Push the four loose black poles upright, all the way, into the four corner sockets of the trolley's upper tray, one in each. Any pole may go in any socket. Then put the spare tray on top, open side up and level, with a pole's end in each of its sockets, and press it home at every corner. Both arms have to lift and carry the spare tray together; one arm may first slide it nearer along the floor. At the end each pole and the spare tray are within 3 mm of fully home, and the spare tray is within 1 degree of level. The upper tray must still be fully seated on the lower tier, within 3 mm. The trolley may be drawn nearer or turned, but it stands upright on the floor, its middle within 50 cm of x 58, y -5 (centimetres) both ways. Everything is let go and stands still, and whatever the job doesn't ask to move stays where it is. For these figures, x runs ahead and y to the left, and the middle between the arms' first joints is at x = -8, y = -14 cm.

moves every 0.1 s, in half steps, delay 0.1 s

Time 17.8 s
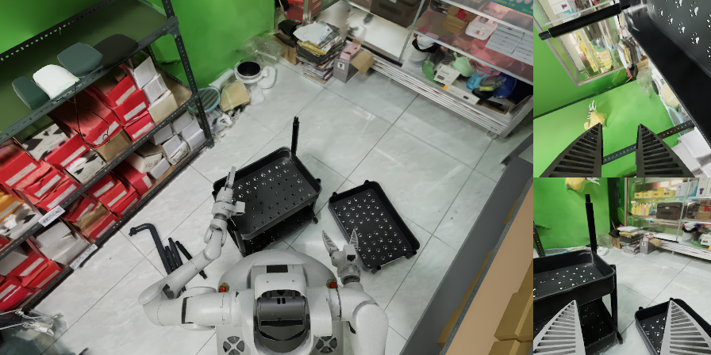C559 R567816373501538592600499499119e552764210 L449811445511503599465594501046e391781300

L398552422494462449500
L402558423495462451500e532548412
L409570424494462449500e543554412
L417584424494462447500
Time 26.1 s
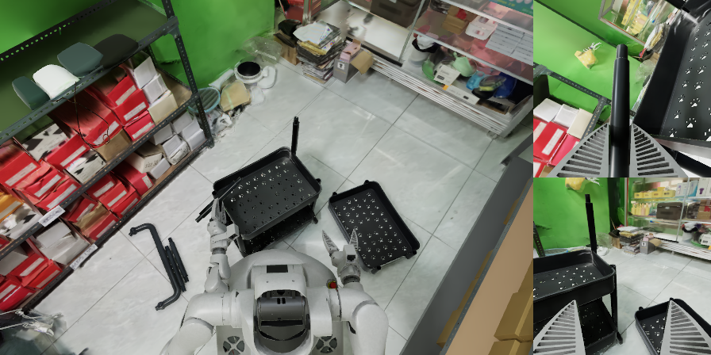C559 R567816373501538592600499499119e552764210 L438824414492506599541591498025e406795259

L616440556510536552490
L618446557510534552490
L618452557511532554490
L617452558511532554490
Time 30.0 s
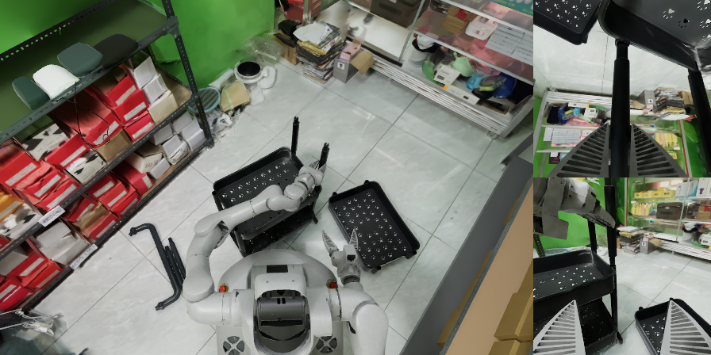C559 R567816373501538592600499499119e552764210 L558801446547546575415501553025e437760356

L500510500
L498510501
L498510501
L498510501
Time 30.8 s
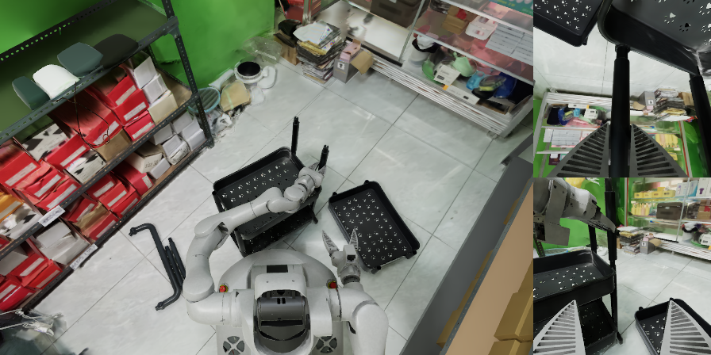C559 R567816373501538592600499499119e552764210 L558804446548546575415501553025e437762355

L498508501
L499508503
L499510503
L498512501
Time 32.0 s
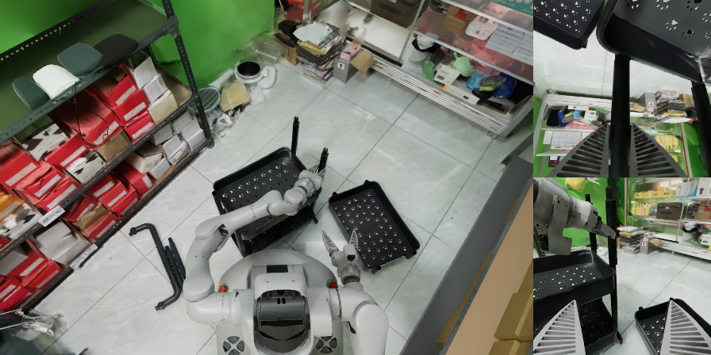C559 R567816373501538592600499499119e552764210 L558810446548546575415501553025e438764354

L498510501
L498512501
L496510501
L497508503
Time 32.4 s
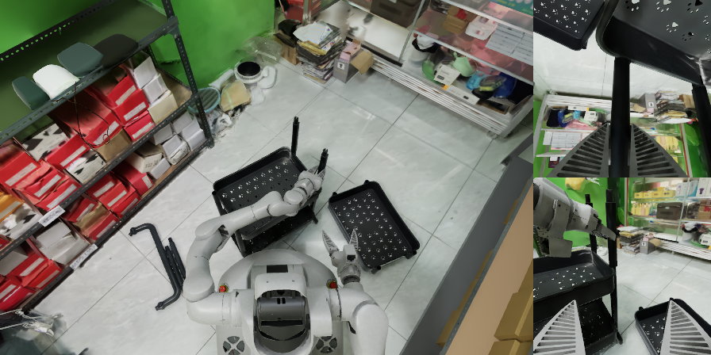C559 R567816373501538592600499499119e552764210 L558811446548546575415501553025e438765354

L498512501
L496514501
L496516499
L496518499
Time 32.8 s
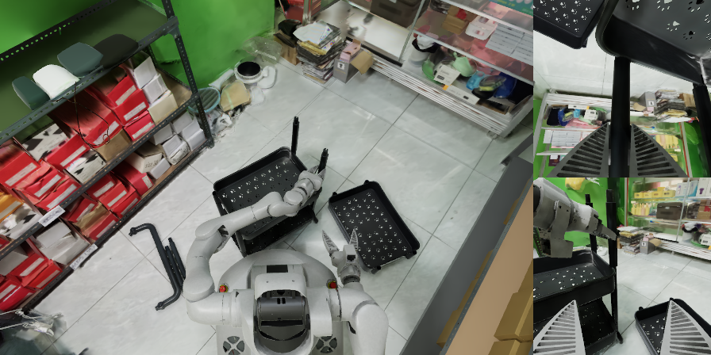C559 R567816373501538592600499499119e552764210 L558811447548545575415501553025e438765354

L500500500500500500490
hold
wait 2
L500502500500500500523
L500502500500500500523
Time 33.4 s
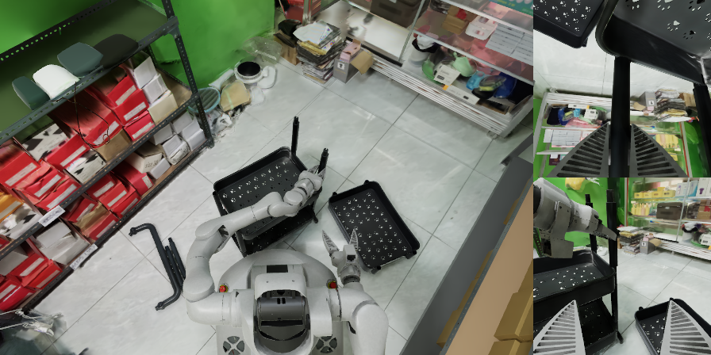C559 R567816373501538592600499499119e552764210 L558811447548545575415501553025e438765354

L500502500500500500522
L498502501500500500506
hold
hold
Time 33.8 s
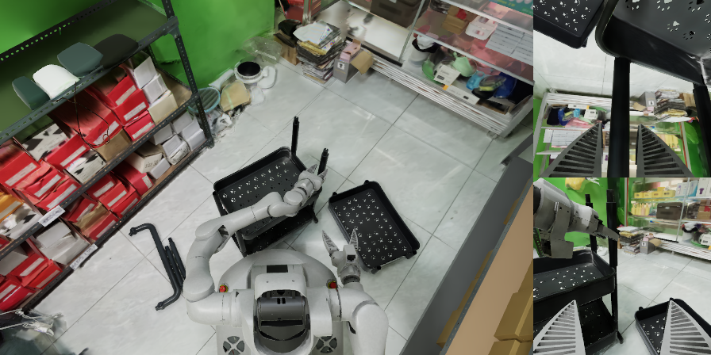C559 R567816373501538592600499499119e552764210 L558811447548545575415501553046e437765354

hold
L489498483
L480496467
L456496448498496494500
L436496436494490489500
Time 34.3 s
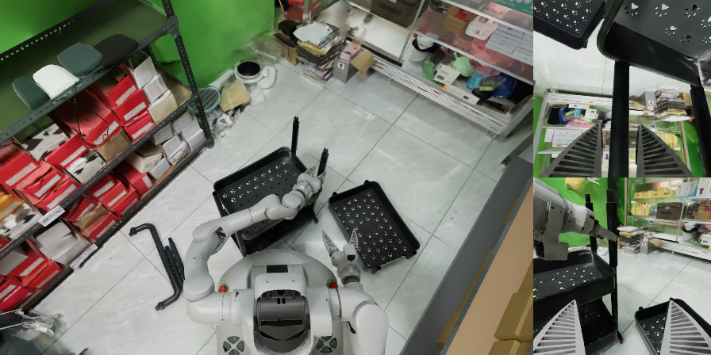C559 R567816373501538592600499499119e552764210 L555811443548544576415502553046e433767352

L404504439487478475500
L384510448484468461500
L374522458480462456500
L378528461479462454500
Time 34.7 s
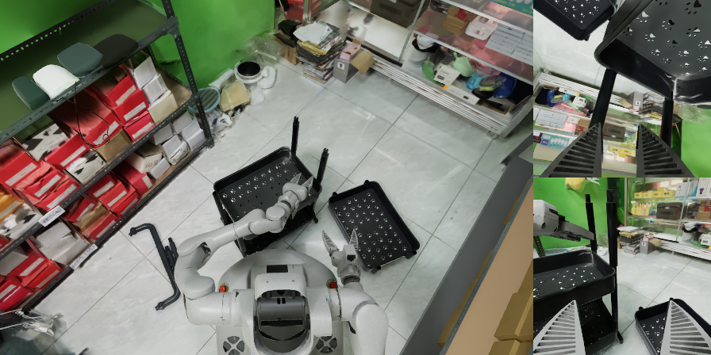C559 R567816373501538592600499499119e552764210 L537809433544540580410523537046e418777340

L380526467480460456491e443558395
L378530468480460456491e453552394
L382532466482460456494
L380532467482460456500
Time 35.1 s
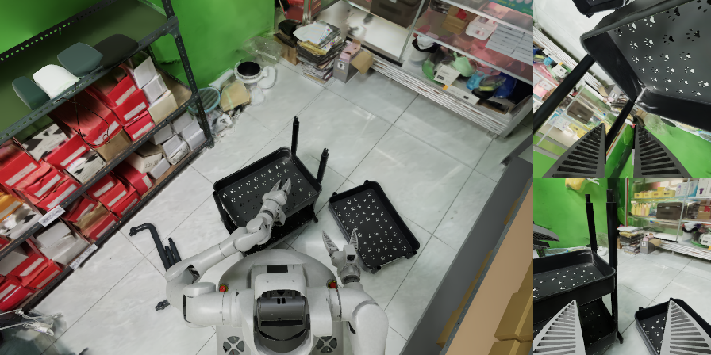C559 R567816373501538592600499499119e552764210 L512810429532537587416554508037e407787320

L380530467484460455500
L379528465484458457500
L378532463484458457500e486524403
L376534464484458457500e493522403
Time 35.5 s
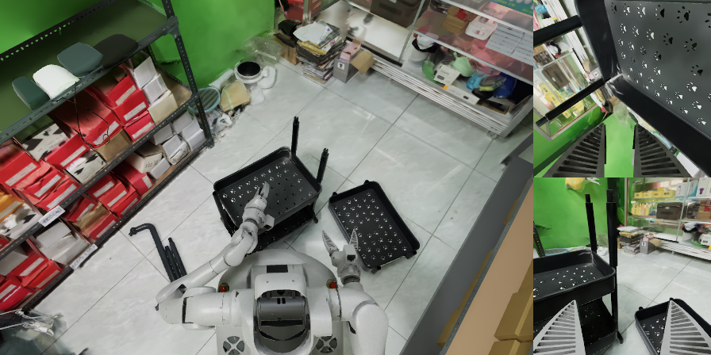C559 R567816373501538592600499499119e552764210 L486813425518537591438576481037e401791303

L381542458486458456500
L380540456486456456500
L378542457489454457500
L380542456489454457500
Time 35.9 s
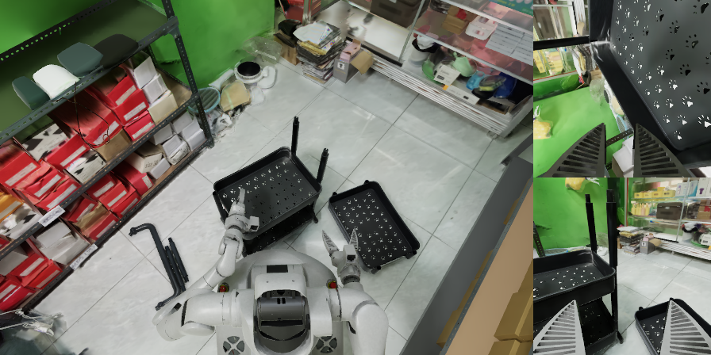C559 R567816373501538592600499499119e552764210 L460819419501542591473588460037e400794285

L381554454489454457500
L384558455490454459500
L388572453490454459500
L391578452490454459500e545522437
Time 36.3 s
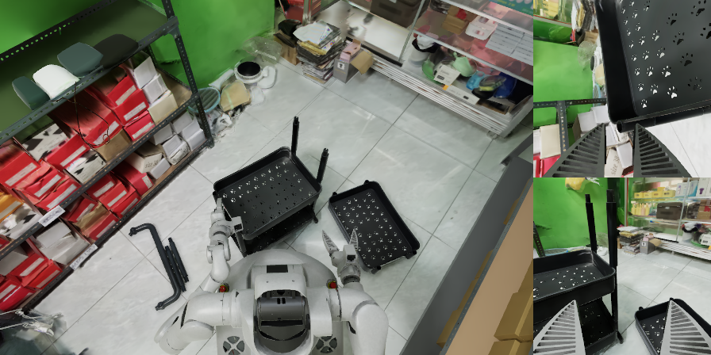C559 R567816373501538592600499499119e552764210 L435829411485549586513587452037e403796273

L397592450490452459500e554526442
L406600451490452459500
L410602452491454458500
L412602451494454460500
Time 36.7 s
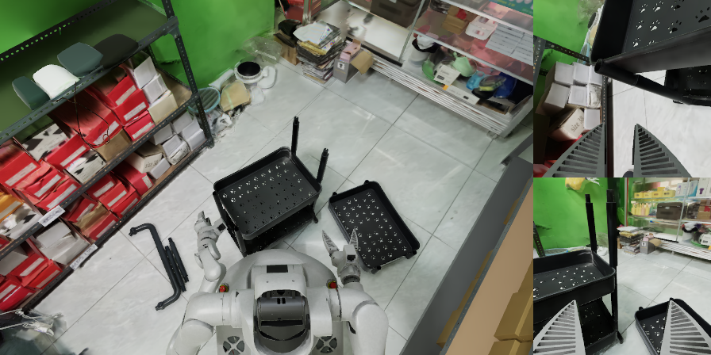C559 R567816373501538592600499499119e552764210 L413846402473560575550575458037e413801263

L418606449494454460500
L423610447494452460500
L429608449496452459500
L434608452500452458500
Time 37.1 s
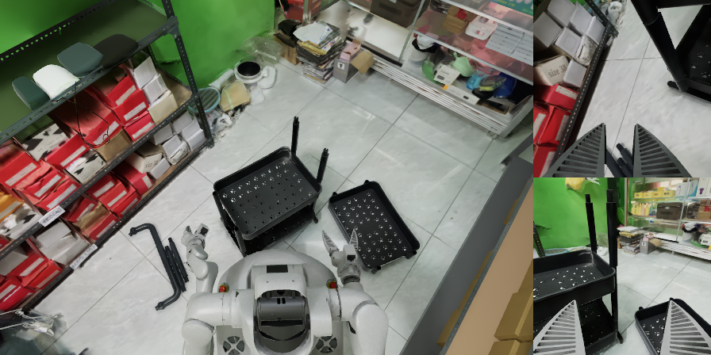C559 R567816373501538592600499499119e552764210 L395867392468571563580556477037e424805259

L436608453502452459500
L441608455503454461500
L446610456505452462500
L449610459508452463500
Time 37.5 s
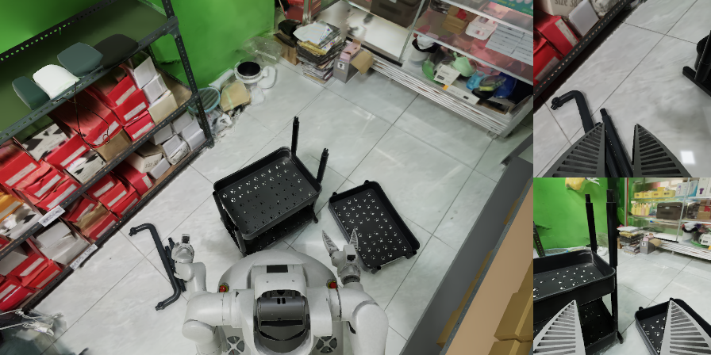C559 R567816373501538592600499499119e552764210 L379889380469579552594532508037e434808261

L457614462508452463500
L458614466509452465500e505510549
L470602483508460474500e491506546
L473592491507470483500
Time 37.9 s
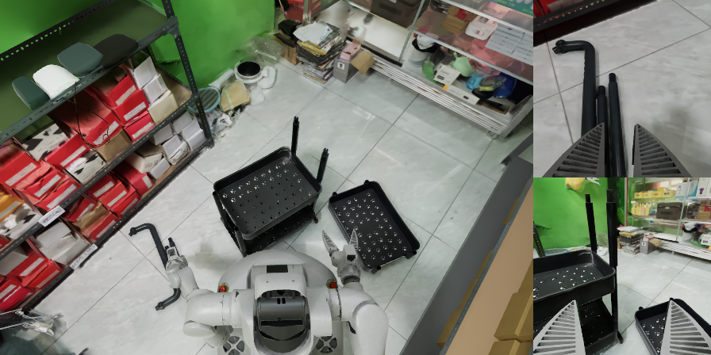C559 R567816373501538592600499499119e552764210 L368912369471584545591509541037e438810269

L483570506505484490500
L490556514504494494500
L494534519
L492520513
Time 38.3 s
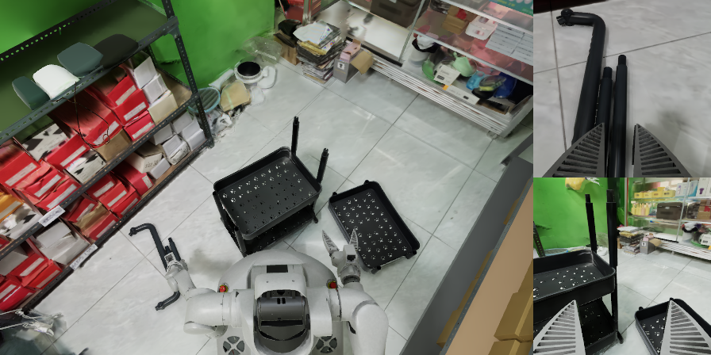C559 R567816373501538592600499499119e552764210 L365927368472586544586502550037e435811275

L495506510
L496498508
L496496508
L498496507
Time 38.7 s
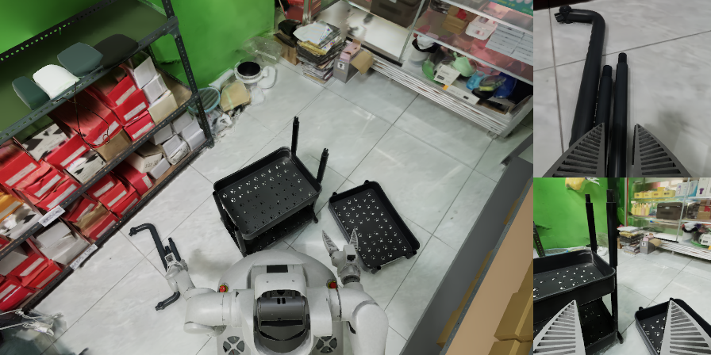C559 R567816373501538592600499499119e552764210 L365929369472585544586502550037e434811277

L498496507
L498496507
L498498505
hold
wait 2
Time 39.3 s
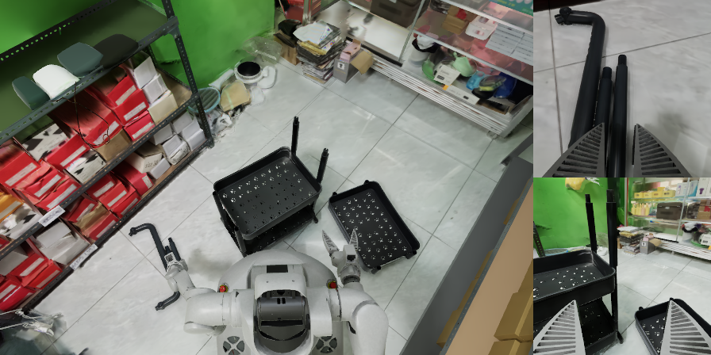C559 R567816373501538592600499499119e552764210 L365929370472585545586501551037e433811277

L497508510
L492516520
L489522529501502502500
L487524534501504502500
L491522522
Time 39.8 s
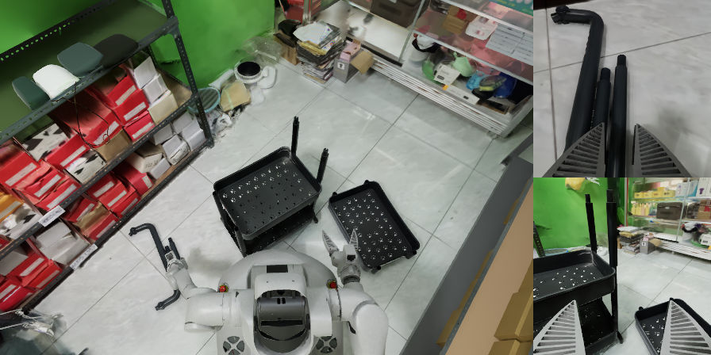C559 R567816373501538592600499499119e552764210 L363933373472585545587502550037e430810281

L494516513
L499518504
L501518502
L501518502
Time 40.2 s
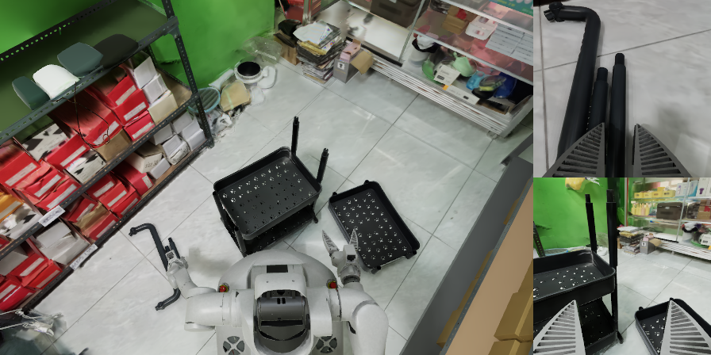C559 R567816373501538592600499499119e552764210 L363937375473585545587502549037e426809286

L501518502500498500500
L501516504500494500500
L505516507500494500500
L507514508500494500500
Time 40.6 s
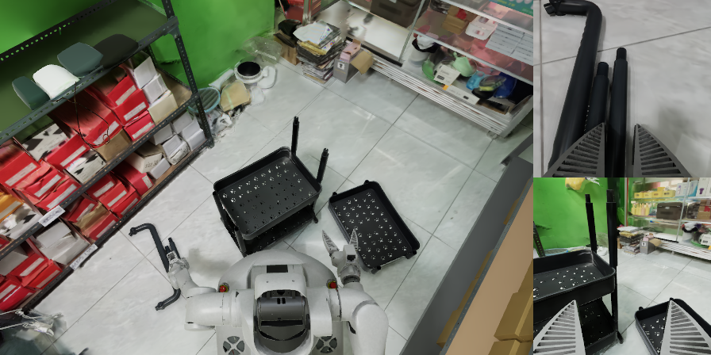C559 R567816373501538592600499499119e552764210 L363940375471585544586502551037e425808288

L505512507
L504510505500496500500
L501508504
L503504503
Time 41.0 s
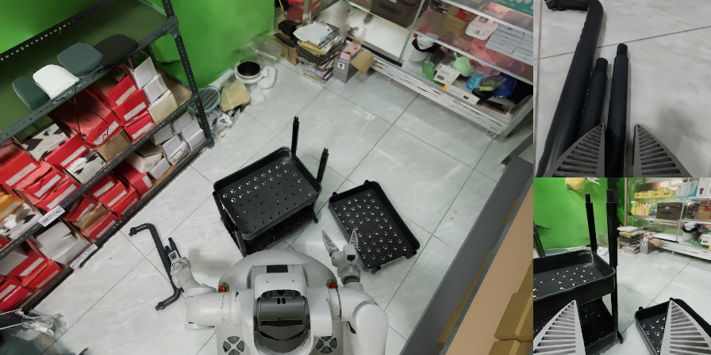C559 R567816373501538592600499499119e552764210 L364943376470585543584503554037e424807292

L501502502
L500502500502500499463
L500500500500500500463
L500500500499500498475
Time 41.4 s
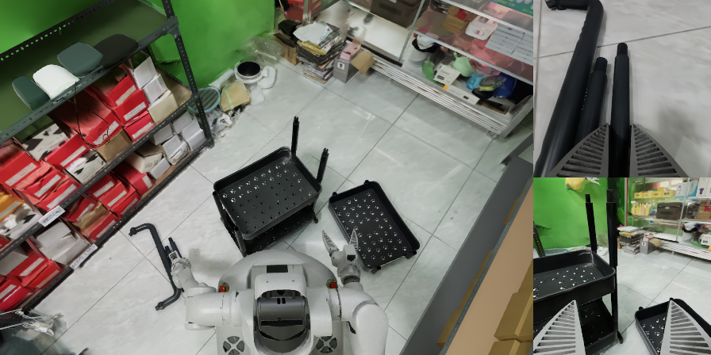C559 R567816373501538592600499499119e552764210 L363943376470585543584502554025e423807292

L503500501499500498475
L503500501500500500475
hold
hold
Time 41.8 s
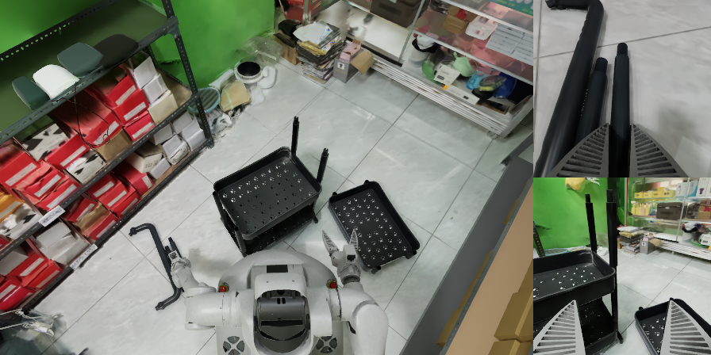C559 R567816373501538592600499499119e552764210 L364943376470585543584502555025e423807292

hold
hold
L496482499
L494462502
L501436502502504499490
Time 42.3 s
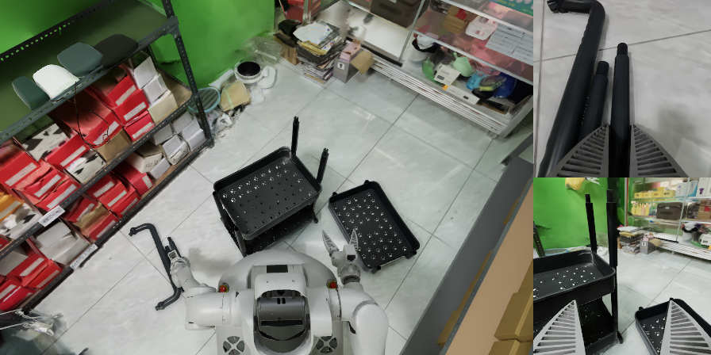C559 R567816373501538592600499499119e552764210 L362940377469585543584502555025e425808290

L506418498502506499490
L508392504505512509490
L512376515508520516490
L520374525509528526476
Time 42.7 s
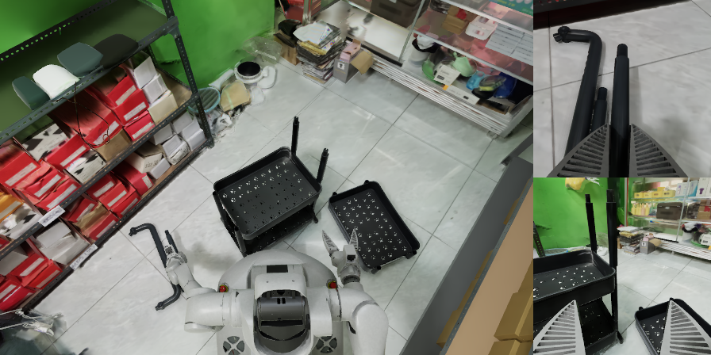C559 R567816373501538592600499499119e552764210 L363921380469582548587504549012e433810280

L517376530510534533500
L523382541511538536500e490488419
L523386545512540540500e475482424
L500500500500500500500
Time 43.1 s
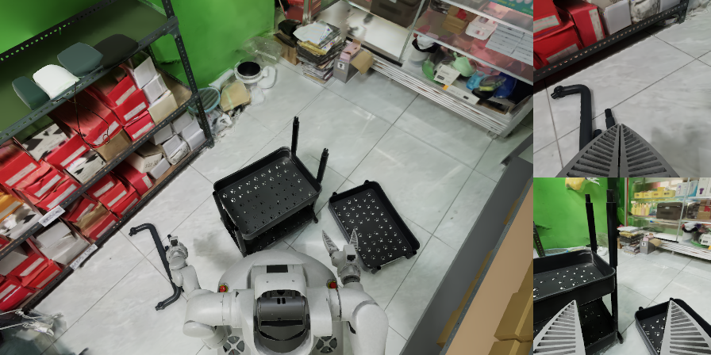C559 R567816373501538592600499499119e552764210 L368895389466570563594521528000e437810267

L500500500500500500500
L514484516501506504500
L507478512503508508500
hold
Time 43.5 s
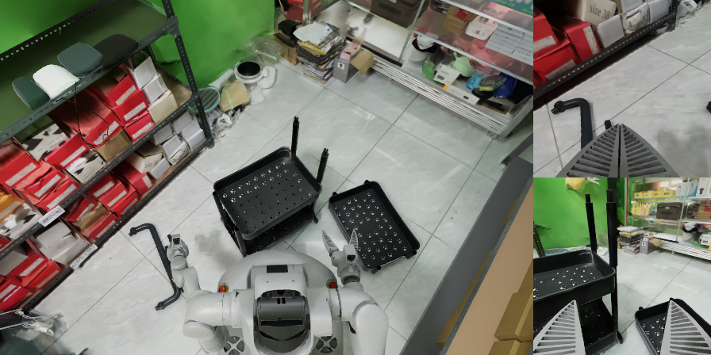C559 R567816373501538592600499499119e552764210 L369892391465568565594524525000e435809264

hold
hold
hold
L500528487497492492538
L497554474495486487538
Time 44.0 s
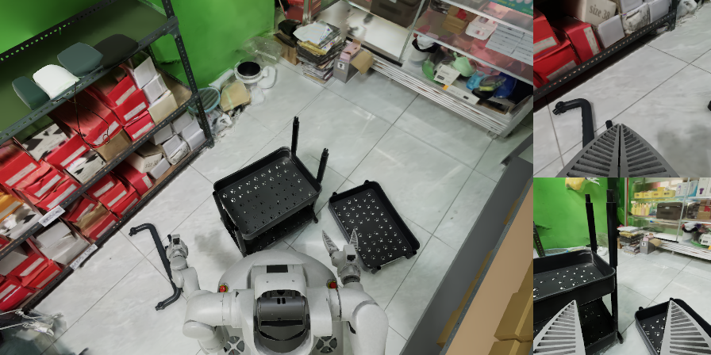C559 R567816373501538592600499499119e552764210 L369893390465568565594524525005e435809264

L497580463493478479528
L497592456492472477507
L499598456491470476500
L504598458491472474500e489504540
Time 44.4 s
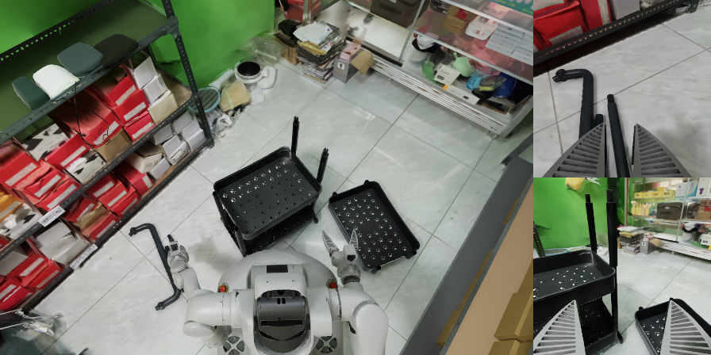C559 R567816373501538592600499499119e552764210 L367909382465576555591514538036e437810269

L502584465492476477500e481502537
L493570469492480484500
L497550480495484487500
L500536489497488491500
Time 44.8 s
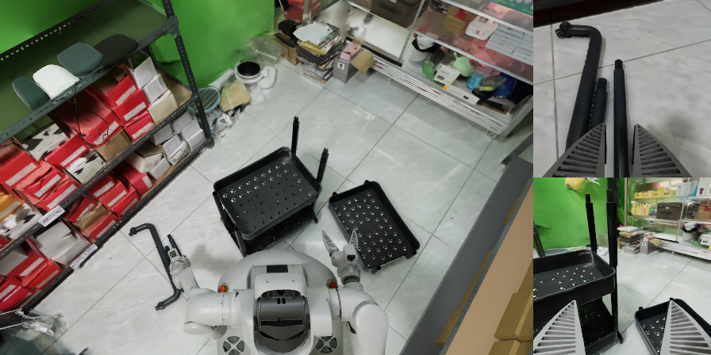C559 R567816373501538592600499499119e552764210 L367925374468583545585505552036e435811275

L499518496498494494500
L500506500
hold
hold
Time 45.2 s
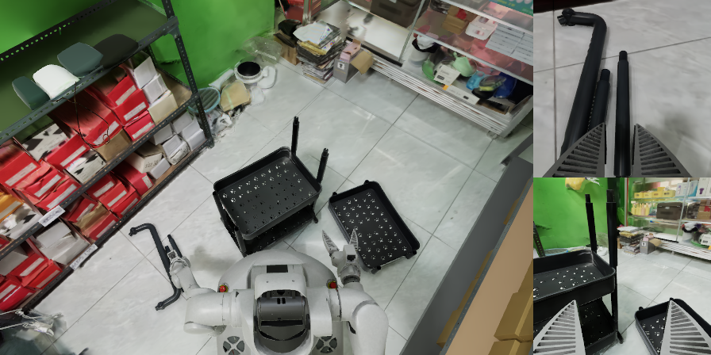C559 R567816373501538592600499499119e552764210 L366929372469585543584503555036e433811278

hold
L497514510
L493528515
L484538525
L480542526
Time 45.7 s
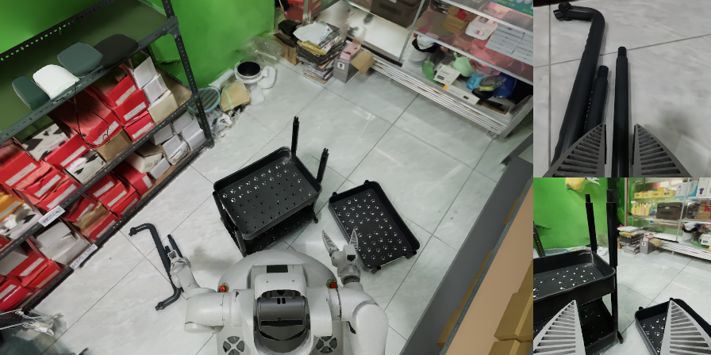C559 R567816373501538592600499499119e552764210 L366933374470585542584502555036e431810281

L481536524
L485528518
L490520512
L493516509
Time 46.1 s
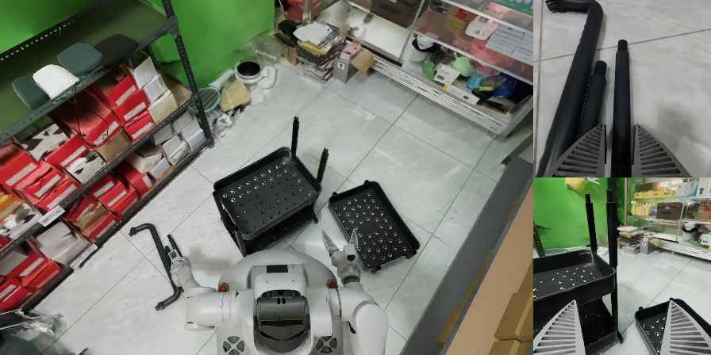C559 R567816373501538592600499499119e552764210 L364941377470585543584502555036e424807290

L494510506
L495504504
L494502502
L496502501
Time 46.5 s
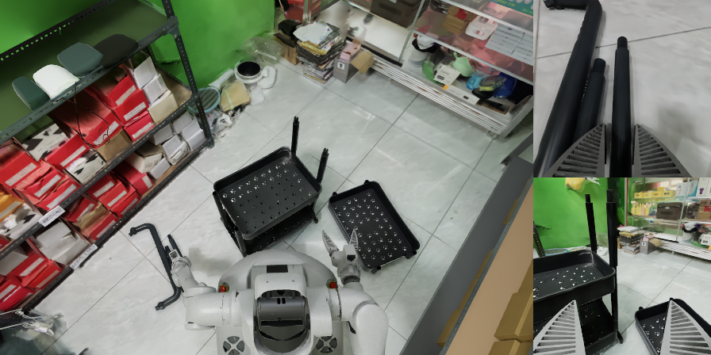C559 R567816373501538592600499499119e552764210 L364943377470585543584502555036e421806293

L494498502501498502463
L494498502501498502463
L497498503503500501475
L499498503502500499475
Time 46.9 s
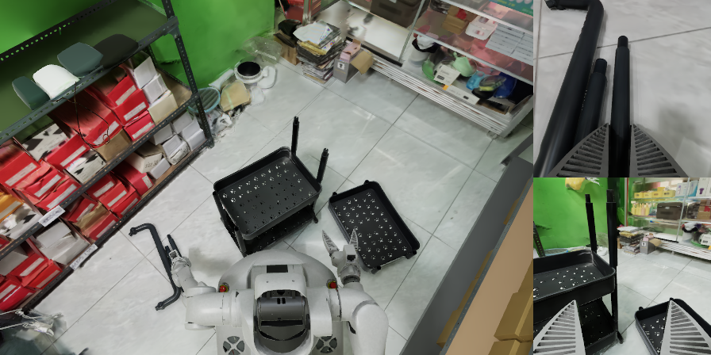C559 R567816373501538592600499499119e552764210 L363943377469585543583502555025e421806293

L498498501500500500475
hold
hold
hold
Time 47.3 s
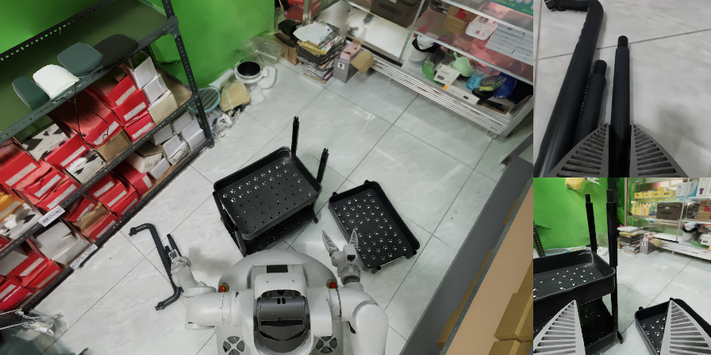C559 R567816373501538592600499499119e552764210 L363943377469585543583502555025e421806293

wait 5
L501482502
L499462504
L505436502504502499490
L510418498
L518394502509510507490
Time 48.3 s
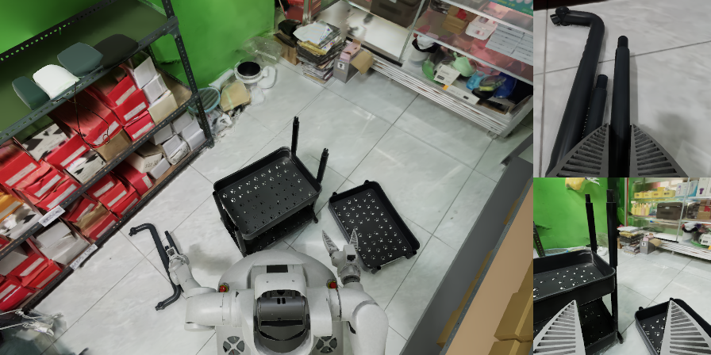C559 R567816373501538592600499499119e552764210 L362933379469584545584502555025e427809285

L524378513516518514490
L527376516518526521490
L527376522520532527490
L532378531522538532490e496482406
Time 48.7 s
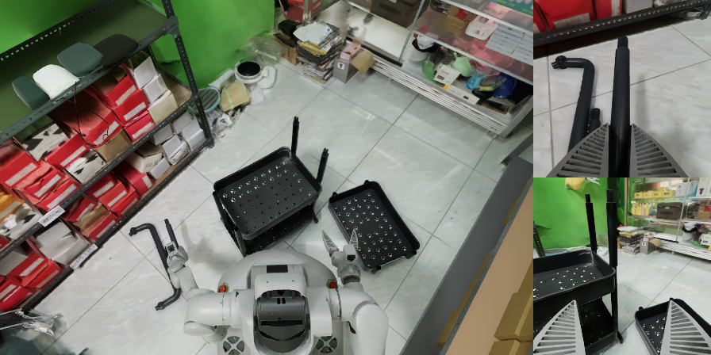C559 R567816373501538592600499499119e552764210 L366907385467574559590506543025e435810269

L531382533521542535490e480476414
L527386535520542537490
L531388540519544540490
L537392544517544543490
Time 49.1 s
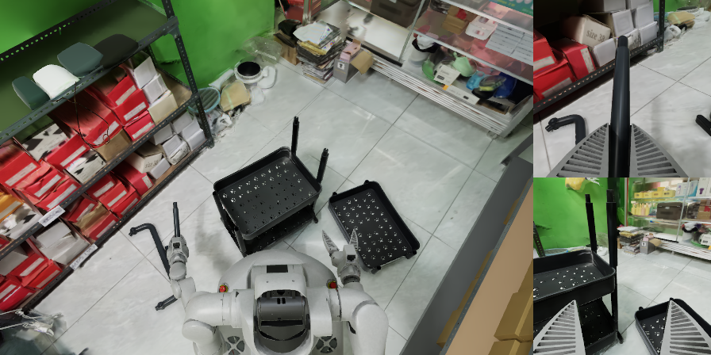C559 R567816373501538592600499499119e552764210 L373883393471556578595524518025e433806255

L536394542516544543490
L539396543514542544490
L542398545510542545490
L544402546509540548490
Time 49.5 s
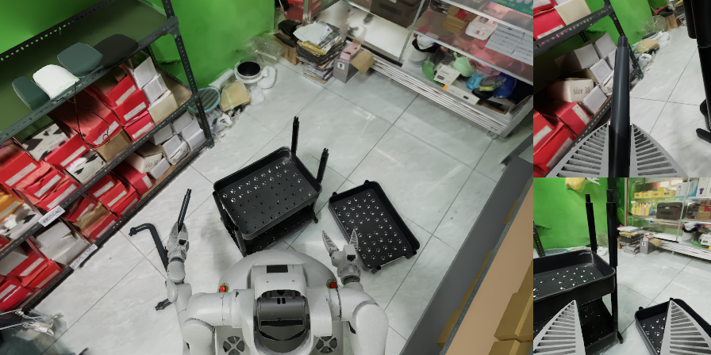C559 R567816373501538592600499499119e552764210 L381862402481539590586551495025e424801249

L544404546509540548490
L544408546507540549490e428466507
L543412544505538549490e426462514
L543416542502536552490
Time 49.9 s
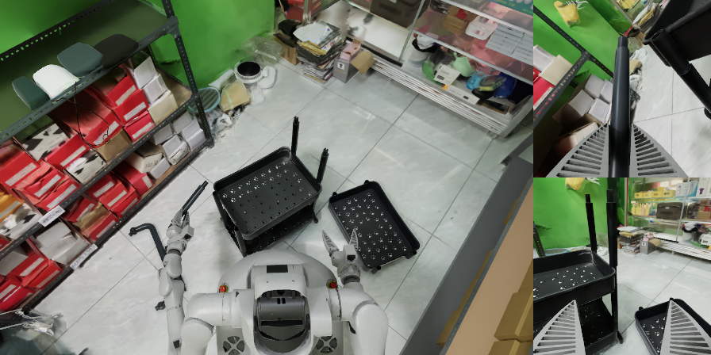C559 R567816373501538592600499499119e552764210 L390843412495531595561577478025e412796250

L545420541502534552490
L547424541500534553490
L547426541500534553490
L546424539500532553490
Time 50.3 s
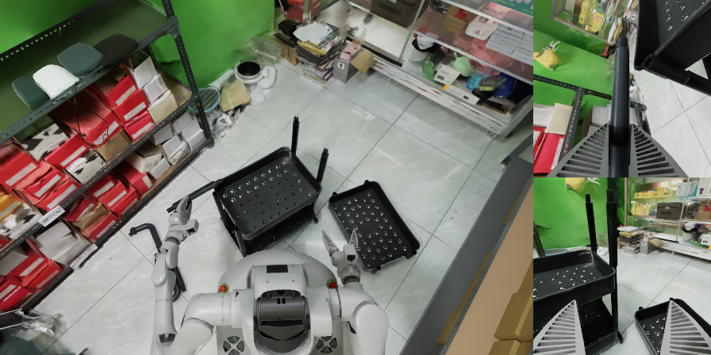C559 R567816373501538592600499499119e552764210 L399828419506530595523592469025e400788254

L545426537500532553490
L542424534501530555490
L539424533499530558490
L540426528499528558490
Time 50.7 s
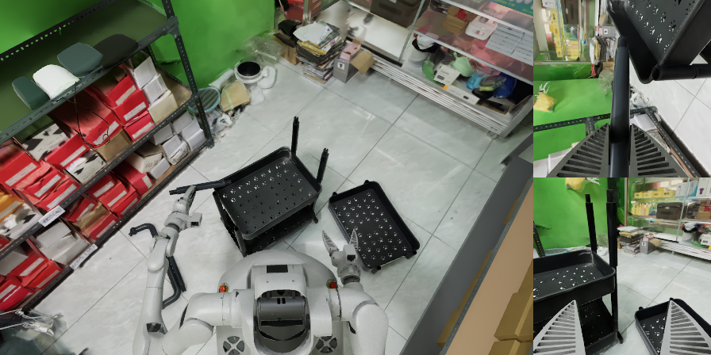C559 R567816373501538592600499499119e552764210 L408815426515535593481593468025e389779262

L537426525501528557490
L537430521503528556490
L534432518502526559490
L533436514502526559490
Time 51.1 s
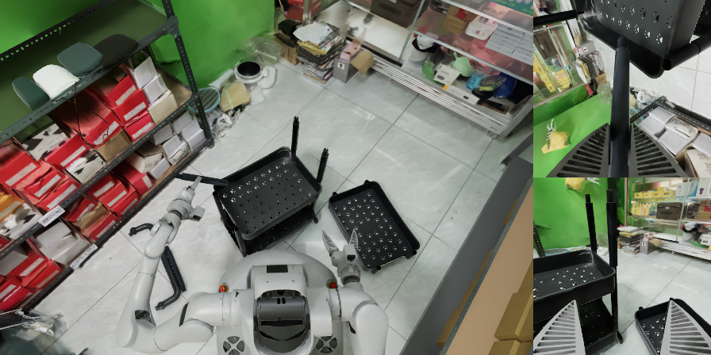C559 R567816373501538592600499499119e552764210 L416802430517541590442578476025e381767270

L531438510504526558490
L527448505504526558490
L527454503502524559490
L522462501501524557490
